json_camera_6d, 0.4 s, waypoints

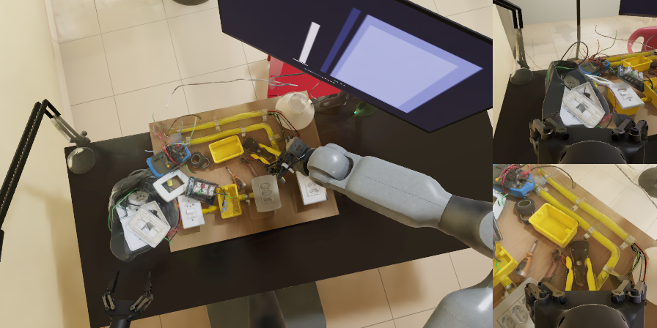R 83 -36 1017, -37 -12 92, 54 -83 11, 89. L -323 314 902, 2 -75 66, 100 3 0, 89. Camera 1111, 0 -13 -99
{"right": {"position": [0.083, -0.036, 1.017], "rotation": [-0.754, -0.538, -0.377, 0.540, -0.834, 0.111], "gripper": 0.089}, "left": {"position": [-0.323, 0.314, 0.902], "rotation": [0.025, -0.659, -0.751, 0.999, 0.033, 0.005], "gripper": 0.089}}

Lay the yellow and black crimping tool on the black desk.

{"right": {"position": [0.053, -0.040, 1.096], "rotation": [-0.786, -0.556, -0.269, 0.546, -0.829, 0.121], "gripper": 0.074}, "left": {"position": [-0.323, 0.314, 0.902], "rotation": [0.025, -0.659, -0.751, 0.999, 0.033, 0.005], "gripper": 0.089}}
